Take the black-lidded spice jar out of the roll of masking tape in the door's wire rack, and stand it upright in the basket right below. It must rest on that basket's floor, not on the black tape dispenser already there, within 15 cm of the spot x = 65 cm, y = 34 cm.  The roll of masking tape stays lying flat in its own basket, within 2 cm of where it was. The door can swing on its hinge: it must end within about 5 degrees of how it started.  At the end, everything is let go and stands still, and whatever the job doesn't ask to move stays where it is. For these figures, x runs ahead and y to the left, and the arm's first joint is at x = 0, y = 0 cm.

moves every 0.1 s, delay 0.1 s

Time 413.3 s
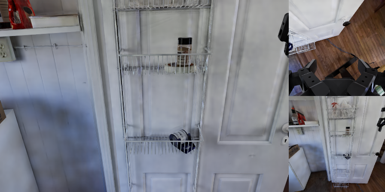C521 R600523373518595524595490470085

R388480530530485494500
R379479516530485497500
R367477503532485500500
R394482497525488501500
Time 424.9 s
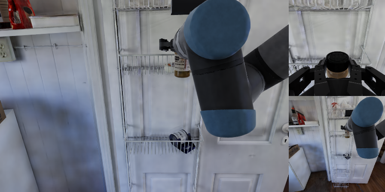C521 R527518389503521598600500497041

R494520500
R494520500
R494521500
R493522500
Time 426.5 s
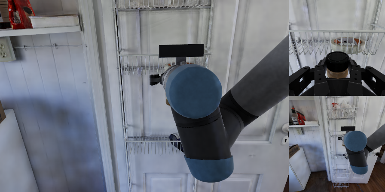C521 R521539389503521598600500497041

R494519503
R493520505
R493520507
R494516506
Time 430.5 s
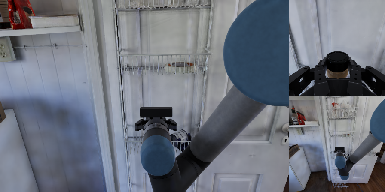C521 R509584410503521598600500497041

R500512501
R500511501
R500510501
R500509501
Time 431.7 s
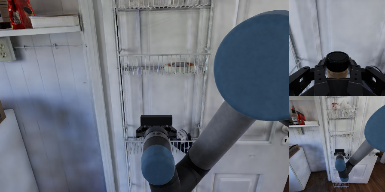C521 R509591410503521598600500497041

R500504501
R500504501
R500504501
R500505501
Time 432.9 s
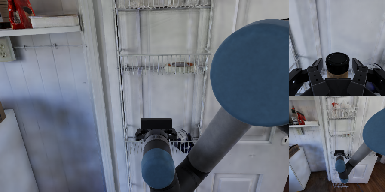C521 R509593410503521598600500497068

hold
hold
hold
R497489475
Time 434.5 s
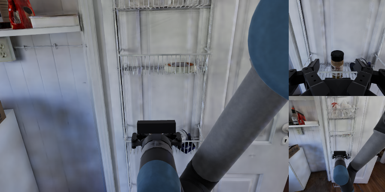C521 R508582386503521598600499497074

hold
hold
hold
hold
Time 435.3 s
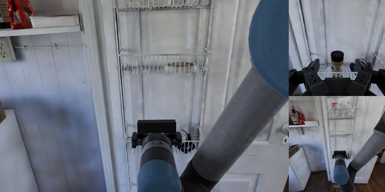C521 R508582386503521598600500497074

hold
hold
hold
hold
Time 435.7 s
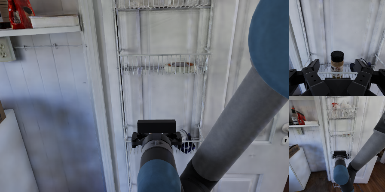C521 R508582386503521598600500497074

done
